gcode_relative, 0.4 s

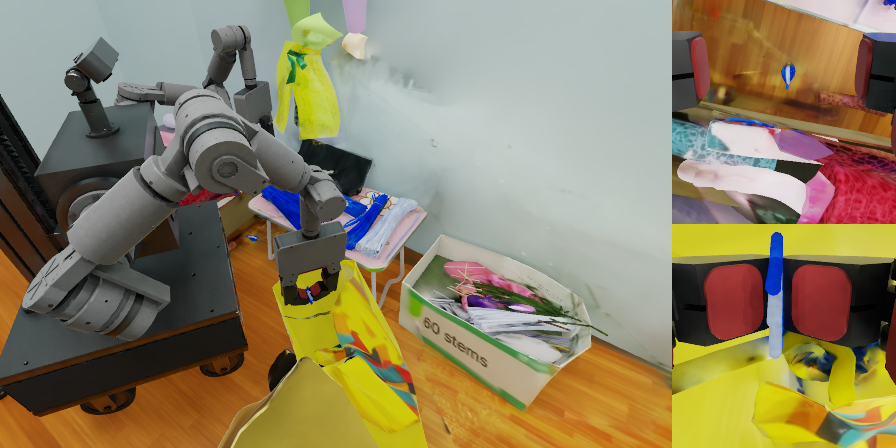R 384 -206 306, -1 11 -99, 100 1 -1, 1. L 390 423 444, 1 -3 -100, -67 -74 2, 106. Camera 226 -847 1138, 27 72 -64, 94 -35 0

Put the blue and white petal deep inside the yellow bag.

T1 G91 G1 X0.7 Y0.4 Z0.3 A-0.1 B0.3 C0.2 S43.4
